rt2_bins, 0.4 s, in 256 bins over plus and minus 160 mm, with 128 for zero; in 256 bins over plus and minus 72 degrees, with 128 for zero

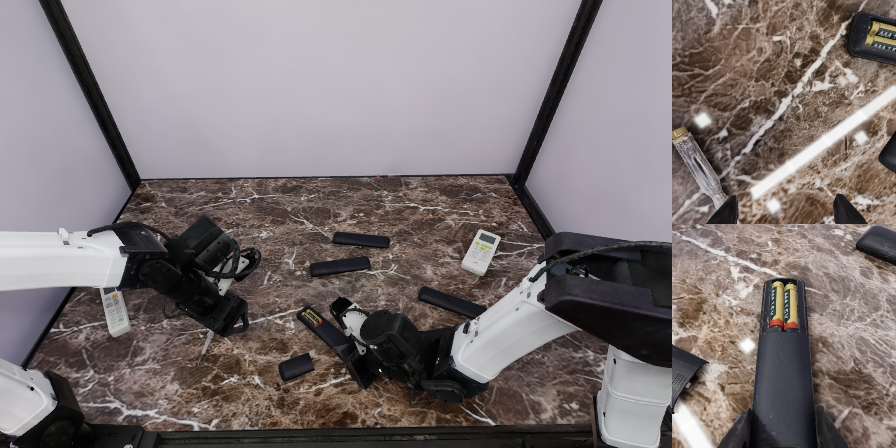R 190 -20 16, 53 60 -60, 75 -67 0, 37. L 205 190 67, 20 -26 -94, -51 -85 13, 57. Camera -174 -20 663, 73 3 -68, 4 -100 -1

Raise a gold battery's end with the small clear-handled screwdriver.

0 128 128 128 128 128 128 255 153 147 127 153 155 162 100
